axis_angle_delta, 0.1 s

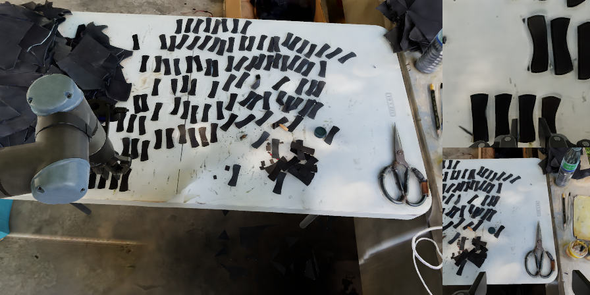R 380 -358 413, 49 0 -87, 0 -100 0, 88. L 411 279 27, -5 0 -100, 4 -100 0, 25. Camera 147 1 753, 43 3 -90, 6 -100 0

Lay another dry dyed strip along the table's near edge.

left position: 0.0 0.0 0.6; rotation: 0.22 -0.96 -0.15 0.1; gripper: 2.4
